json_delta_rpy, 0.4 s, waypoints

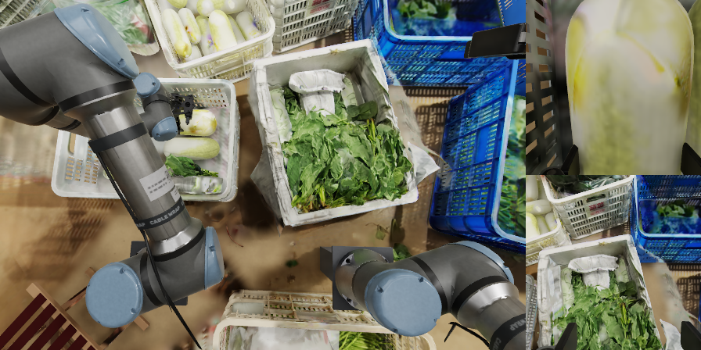R 382 -324 792, 47 2 -88, 2 -100 -1, 87. L 532 333 92, 2 -4 -100, -100 3 -2, 84. Camera 150 -14 1129, 16 2 -99, 2 -100 -1

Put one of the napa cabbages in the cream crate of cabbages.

{"right": {"position": {"x": 0.0, "y": 0.0, "z": 0.1}}, "left": {"position": {"x": -11.1, "y": 0.0, "z": 156.9}, "rotation": {"roll": 0.0, "pitch": -0.1, "yaw": 0.0}, "grip": 0.57}}
